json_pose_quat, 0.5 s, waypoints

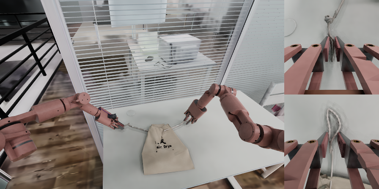R 664 -296 28, 24 14 -96, -84 -46 -28, 20. L 616 132 30, 16 -60 -79, -99 -12 -11, 11. Base. Camera 56 -1 716, 79 0 -61, 0 -100 0
{"right": {"position": [0.664, -0.296, 0.028], "rotation": [0.123, -0.852, 0.505, -0.070], "gripper": 0.020}, "left": {"position": [0.616, 0.132, 0.030], "rotation": [0.175, 0.697, -0.638, 0.276], "gripper": 0.011}, "base": [0.000, 0.000, 0.000]}

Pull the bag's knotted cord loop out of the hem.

{"right": {"position": [0.665, -0.300, 0.027], "rotation": [0.122, -0.857, 0.495, -0.067], "gripper": 0.000}, "left": {"position": [0.614, 0.134, 0.029], "rotation": [0.177, 0.693, -0.643, 0.274], "gripper": 0.000}}
